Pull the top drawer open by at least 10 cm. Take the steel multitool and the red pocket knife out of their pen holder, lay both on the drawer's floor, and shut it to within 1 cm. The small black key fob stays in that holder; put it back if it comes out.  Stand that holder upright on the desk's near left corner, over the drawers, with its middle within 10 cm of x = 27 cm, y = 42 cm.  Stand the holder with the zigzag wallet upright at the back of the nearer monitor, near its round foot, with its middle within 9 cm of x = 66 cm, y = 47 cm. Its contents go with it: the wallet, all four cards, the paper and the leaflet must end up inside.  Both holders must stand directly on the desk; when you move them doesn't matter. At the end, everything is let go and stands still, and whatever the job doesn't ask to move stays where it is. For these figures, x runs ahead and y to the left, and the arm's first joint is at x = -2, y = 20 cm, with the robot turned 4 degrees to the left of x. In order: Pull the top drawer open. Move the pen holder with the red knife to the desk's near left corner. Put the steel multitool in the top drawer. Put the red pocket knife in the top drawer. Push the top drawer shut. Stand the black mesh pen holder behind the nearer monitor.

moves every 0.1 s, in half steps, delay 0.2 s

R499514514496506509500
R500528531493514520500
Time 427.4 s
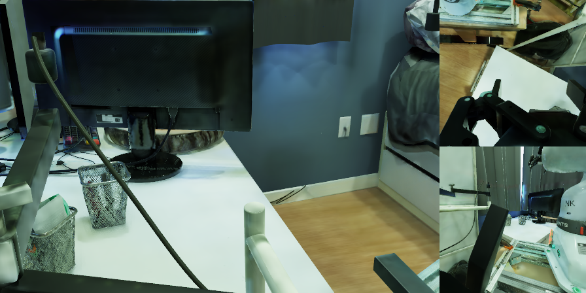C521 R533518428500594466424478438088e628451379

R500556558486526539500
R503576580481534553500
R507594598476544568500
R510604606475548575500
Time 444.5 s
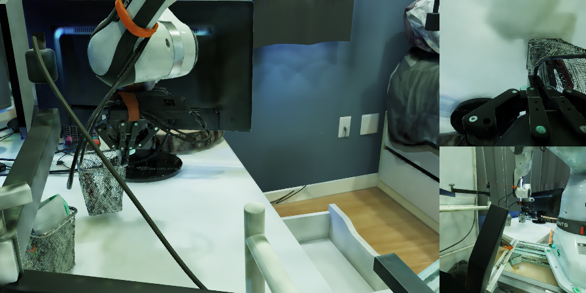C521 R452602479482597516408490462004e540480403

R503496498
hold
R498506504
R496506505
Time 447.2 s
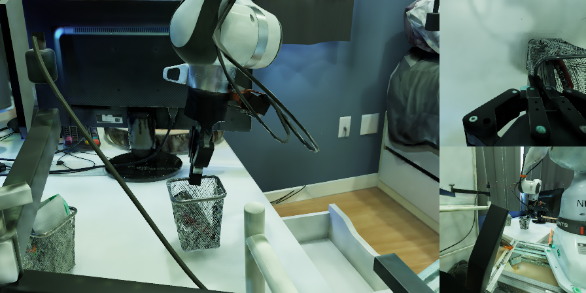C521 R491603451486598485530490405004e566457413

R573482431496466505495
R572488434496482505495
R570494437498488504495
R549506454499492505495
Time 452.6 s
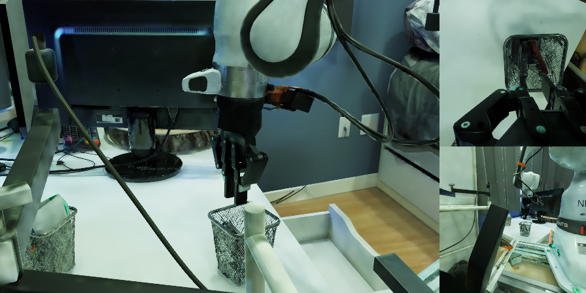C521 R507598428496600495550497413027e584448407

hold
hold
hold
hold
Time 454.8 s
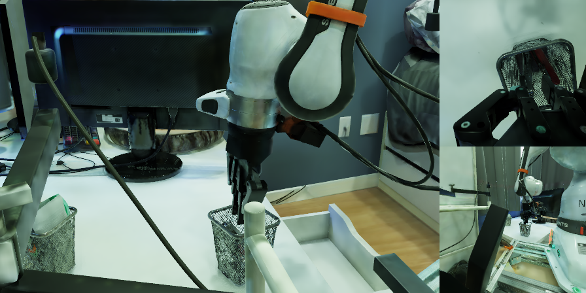C521 R509609429492600505526507404027e575452407

R475532497
R475530497
R480524498
R484518500
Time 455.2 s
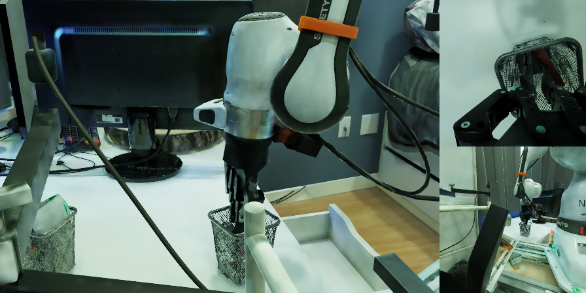C521 R508612429492600505526507404027e570454408

R487514501
R488510500
R488508500498500501472
R488508500498500501472
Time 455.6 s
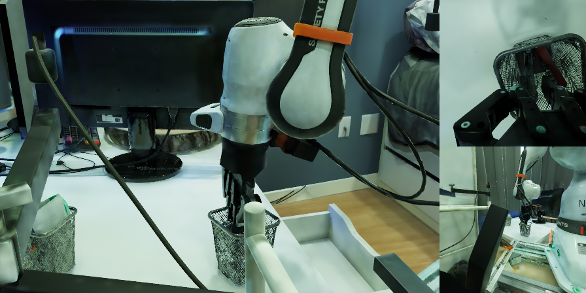C521 R507613429492600505526507404027e568455408

R491508501497500499476
R494508501499498498480
R497508502499498498480
R499508503499498498480
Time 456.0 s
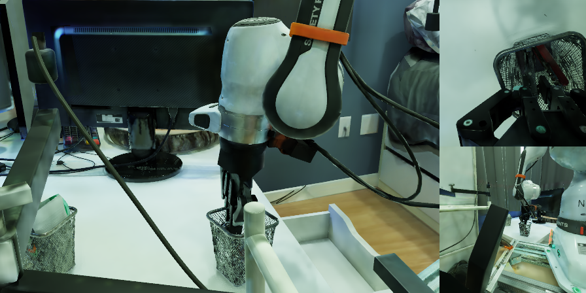C521 R506613429491600505524507403020e568455408

R501508502
R503508501
R503508501
R503508501
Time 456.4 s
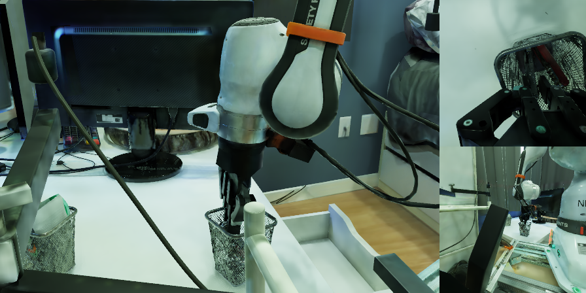C521 R505613429491600504524506403020e568455408

R505492501
R507474500
R510454501
R512434500
R509398499
R508368498
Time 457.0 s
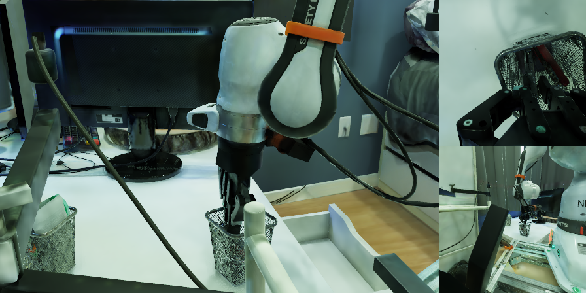C521 R505613429492600504525506403020e570454408

R507346496
R509334492
R514352492
R516374492
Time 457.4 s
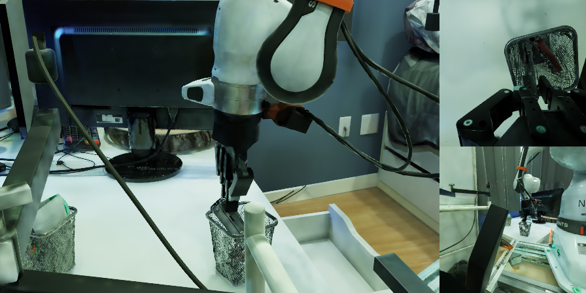C521 R504598430493600504527506404020e582449407

R519414493
R520448495
R521470497
R521482497
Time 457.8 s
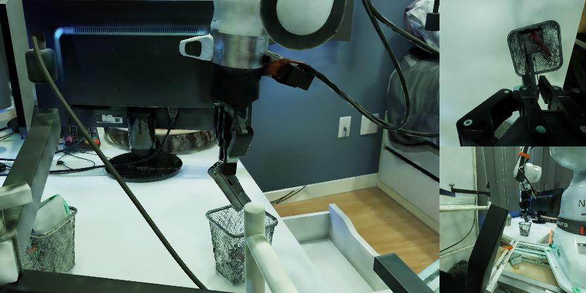C521 R503584429491600503527505404020e595446406

R520484498
R520482498
R517482497
R513484495
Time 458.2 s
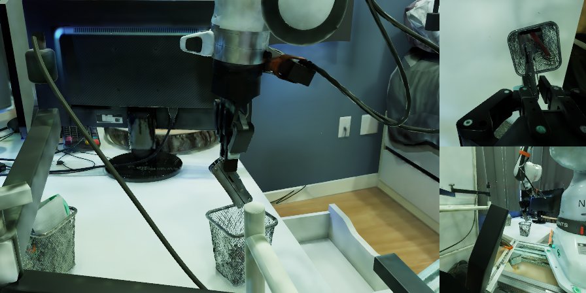C521 R504584429492600504526506404020e597446405

R509488495
R504494495
hold
hold
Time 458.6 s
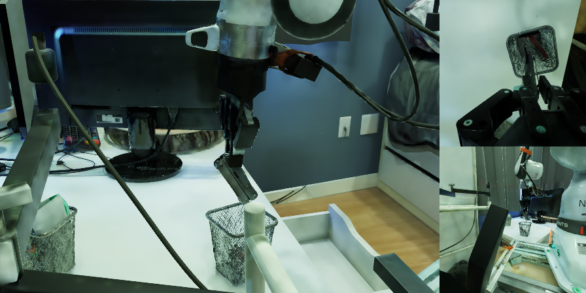C521 R506582429492600504525506403020e601445405

R497504502
R497504502
R497504502
R497504502
R497504502
R497504502
R497504502
R495504503
R495502503
R495500503
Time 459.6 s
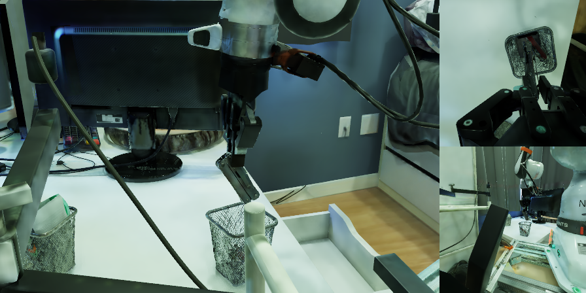C521 R506582428492600504525506403020e601445405

R493498504
R495498503
R497498502
hold
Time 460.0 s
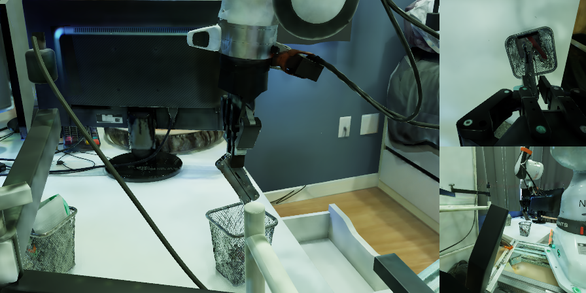C521 R506582429492600504525506403020e601445405

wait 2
R515502517500510496490
R529504534498520492490
R559508567494542485490
R581512593492560479490
R599512615489576474490
